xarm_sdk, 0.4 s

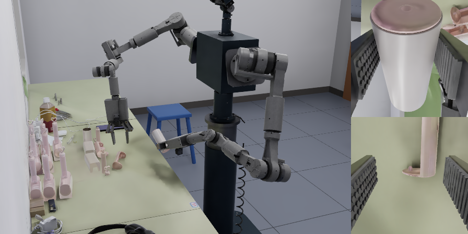R 450 -117 98, -5 13 -99, 93 -35 -9, 53. L 285 5 107, 31 -85 -44, 94 35 0, 41. Base. Camera 770 1597 846, -30 -89 -34, -95 32 0
right.set_servo_cartesian([450.2, -116.9, 98.0, -174.9, -6.0, 69.0])
right.set_gripper_position(564)
left.set_servo_cartesian([284.8, 4.6, 106.7, -179.4, 64.2, 110.7])
left.set_gripper_position(429)
base.move(0.0, 0.0, 0.0)

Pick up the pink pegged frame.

right.set_servo_cartesian([455.5, -116.7, 90.0, -176.4, -4.2, 69.0])
right.set_gripper_position(575)
left.set_servo_cartesian([284.8, 6.7, 102.5, -180.0, 64.4, 110.0])
left.set_gripper_position(317)
base.move(-0.1, -0.1, 0.0)
